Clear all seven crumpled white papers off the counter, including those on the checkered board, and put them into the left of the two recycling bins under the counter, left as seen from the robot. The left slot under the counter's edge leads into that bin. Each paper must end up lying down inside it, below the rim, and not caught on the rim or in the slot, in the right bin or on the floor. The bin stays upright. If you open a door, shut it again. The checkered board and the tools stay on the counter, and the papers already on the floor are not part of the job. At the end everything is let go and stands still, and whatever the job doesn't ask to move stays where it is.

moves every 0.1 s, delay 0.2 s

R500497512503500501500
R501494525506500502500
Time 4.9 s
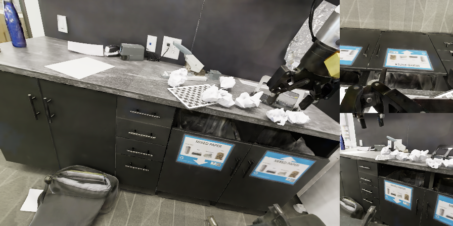C532 R584541348505597523400505504088e593456216

R502491539509499502500
R503490547511499503500
R505490548510499502500
R506489550510498502500
R507488552511498501500
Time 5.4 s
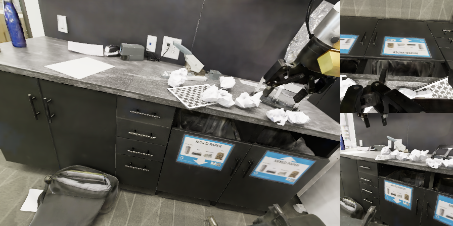C532 R584539359503594534400501505088e593454220

R508487554512498501500
R509487555512497500500
R509487555512497499500
R509487552512497498500
R508490541509498498500
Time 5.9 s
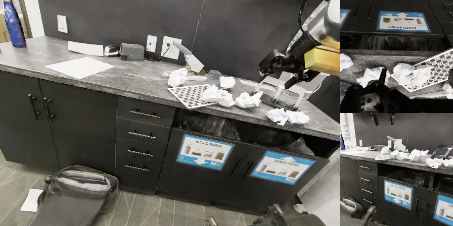C532 R585534376500587549400498503088e593449230

R508492536508498498500
R507491532507497498500
R508491529507497498500
R507492526506498498500
R506493523505498498500
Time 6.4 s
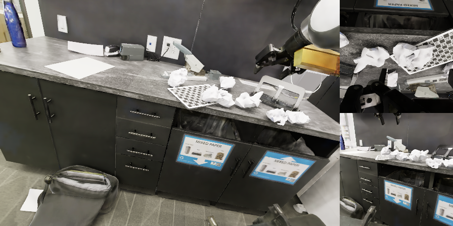C532 R586531387499581558400498502088e593446239

R505494520504498498500
R505494519504498497500
R505494518504498497500
R505494517504498498500
R506494516504498498500
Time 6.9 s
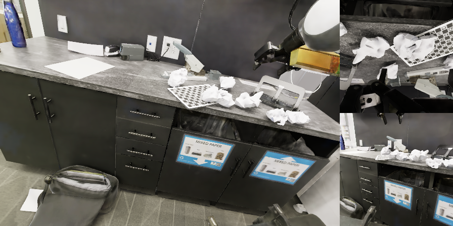C532 R587530392499579562400498501088e593445243

R506495513503498498500
R505496511502498498500
R504496509
R503496508
R503497507
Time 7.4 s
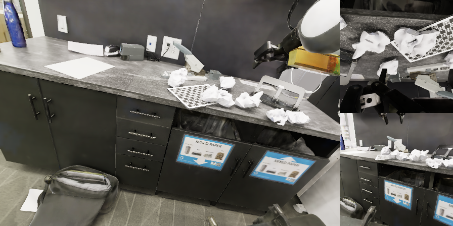C532 R588529395499577564400499501088e593445245

R503497507
R502498506
R501499504
R499499502
hold
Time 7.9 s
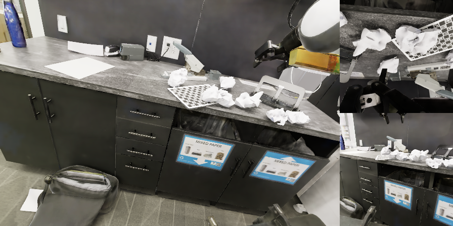C532 R589528396500577564400500499088e593445246

hold
hold
hold
hold
hold
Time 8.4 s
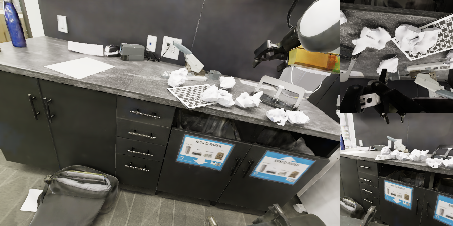C532 R588528397499576564400500499088e593444248

hold
R510507504498504502500
R521515508496508503500
R531523512493512505500
R537528516492515507500
R536528516491516507500
R536529517491516508500
R536529516491517508500
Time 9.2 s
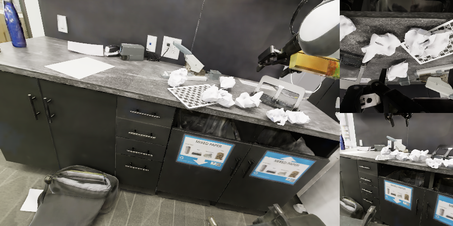C532 R598535399503579561401496510088e593444254

R535528515491517508500
R537528514491518508500
R537529514491518508500
R538529514492518508500
R538530514492518508500
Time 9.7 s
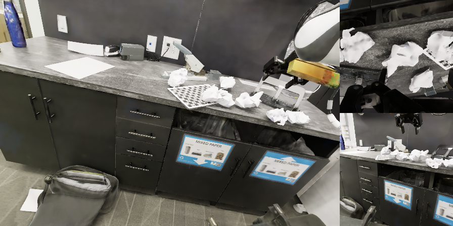C532 R612544404508585553404491528088e594444266

R539530513493518508500
R539530513493518508500
R539530512493517508500
R539530512493517507500
R536529512494516507500
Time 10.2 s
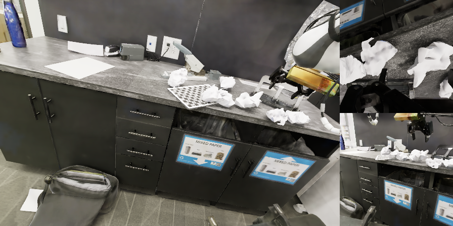C532 R627554408511588545412487546088e596446279

R526522509495513506500
R521520508496512506500
R518516506496511505500
R516514505497510505500
R515513504497509505500
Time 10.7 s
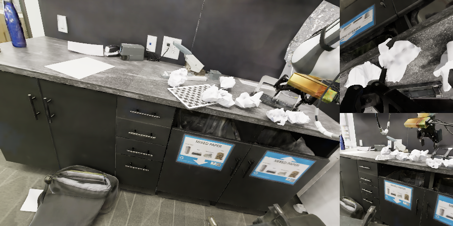C532 R638562411514591540420487558088e598449289

R512512503497508505500
R510510502497507505500
R508509502497507505500
R507508501497507505500
R507508501498507505500
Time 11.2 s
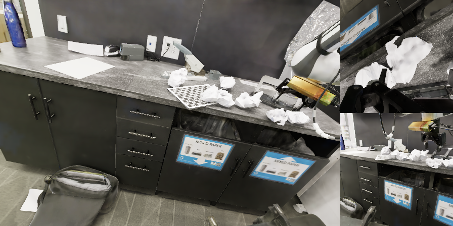C532 R644566412515591538423487563088e599451293

R506508500498506504500
R504507500498505504500
R502505500498505504500
R500503500498504504500
R499502499498504504500
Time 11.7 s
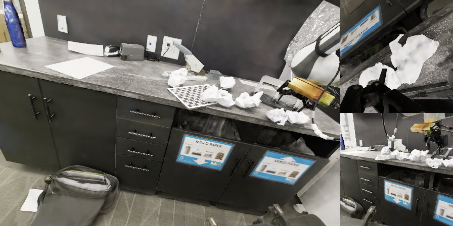C532 R646568413516592537425487565088e600452295

R499502498498504504500
R499503498498504504500
R499502499499503503500
R499502500499502502500
R498501500
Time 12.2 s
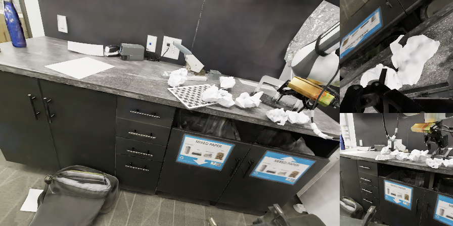C532 R646568413514592535427486567088e600453295

R498501500
hold
hold
hold
hold
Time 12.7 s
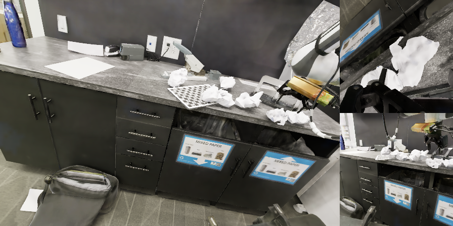C532 R646568413514593535428485568088e600453296

R501513505
R503527510
R505535514
R508542519
R510545522502498498500
R510539521503498498500
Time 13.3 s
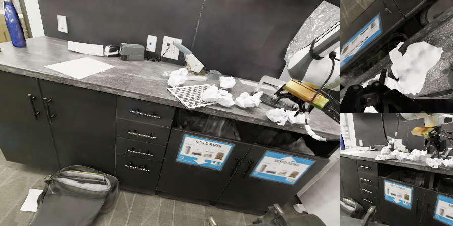C532 R646576414512594533430485569088e601456301

R510531519503498498500
R508519515503498497500
R507509512503497497500
R505502509503497497500
R504498506502497498500
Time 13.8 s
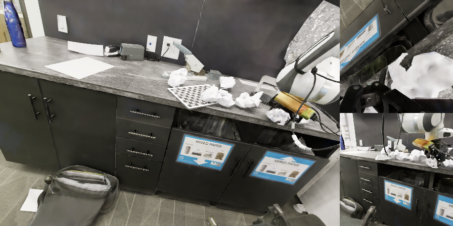C532 R647589418513594533430485570088e604463310

R504497505502497498500
R503497504502497498500
R503498503502497498460
R502499502502498498460
R502500501501499499460
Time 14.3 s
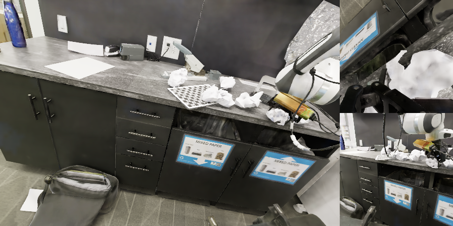C532 R648588420513593534429485569086e604463311

R501501500501500499460
R500501499500500499460
R500500499500500500460
R499500498500500500460
R499500498500500500460
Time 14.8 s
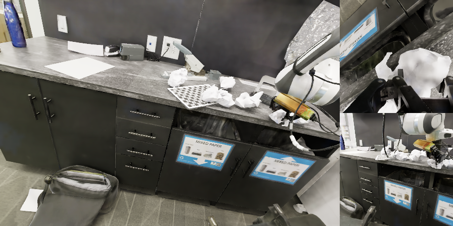C532 R649588420514593535428485568044e604464311

R499500498500500500460
R499500498500500500460
hold
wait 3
R498497501
R496494504
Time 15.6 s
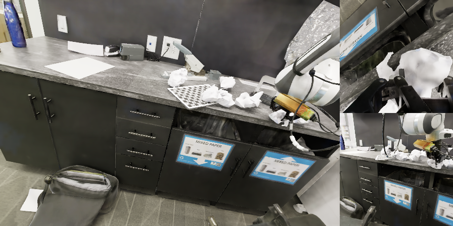C532 R649588420514593535428485568043e604463311

R495488506
R494482508
R496462507
R498444505
R500450502
R501463499
R501481496497502500490
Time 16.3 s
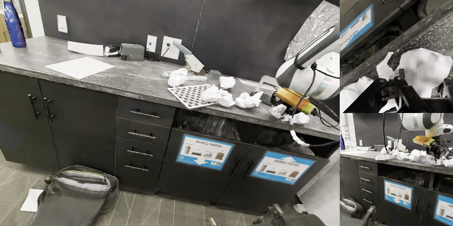C532 R647578423513592538427484566043e602461308

R501494496497502500490
R501500496497502500490
R501499498498502500490
R501498500
R501497501
